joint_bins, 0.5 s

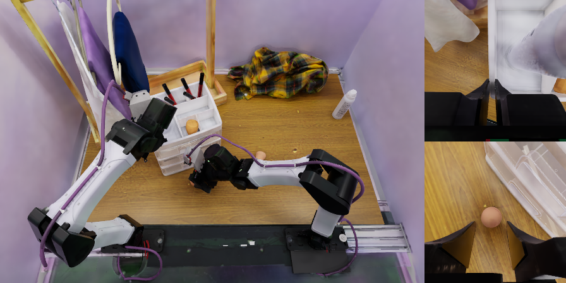R joints 59 102 53 8 -8 -8, 206 89 53, 25 73 -64, 95 -32 0, 51. L joints -33 70 75 -64 -35 -44, 264 229 242, 66 26 -70, 36 -93 0, 8. Camera -160 45 958, 50 -1 -87, -1 -100 0

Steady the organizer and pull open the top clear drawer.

129 144 129 141 129 128 156 128 128 128 128 128 128 0
